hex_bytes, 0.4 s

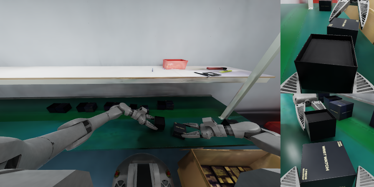R 355 574 406, -73 55 41, 49 0 87, 106. L 138 595 485, 86 50 -4, -4 0 -100, 97. Base. Camera 636, 0 50 87, 100 0 0

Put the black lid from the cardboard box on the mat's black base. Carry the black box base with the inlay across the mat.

8338107C57F27F57E52C18008008008008008003F4800800800
